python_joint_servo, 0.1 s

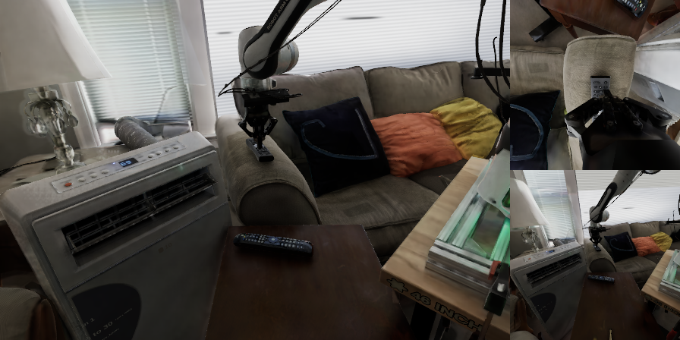R joints -1 41 9 -101 -8 140 41, 641 82 184, -5 2 -100, 48 87 -1, 3. Camera 2 691 524, 66 -60 -44, -69 -72 -6
arm.servo_j([-0.026, 0.723, 0.157, -1.763, -0.136, 2.441, 0.721])
arm.gripper.move(0.003)

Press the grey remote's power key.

arm.servo_j([-0.025, 0.683, 0.169, -1.827, -0.121, 2.449, 0.733])
arm.gripper.move(0.000)
